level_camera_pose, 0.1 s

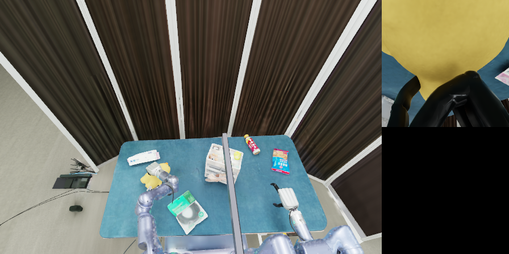R 442 1099 391, -54 75 38, -6 -49 87, 97, tips -22 72 135, -27 154 137, -33 83 83, -47 78 71, -63 78 62. L -245 1205 591, 32 90 29, -70 1 72, 68, tips 17 83 126, 30 138 139, 35 82 82, 45 77 65, 61 80 55. Camera 1289, -2 78 63, 100 3 0
R611775348446575538494451587097t500500500i500500500m500500500r500500500l500500500 L439801398532590529430501572068t500500500i500500500m500500500r500500500l500500500

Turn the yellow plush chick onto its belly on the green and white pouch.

L441792395532590530430501572022
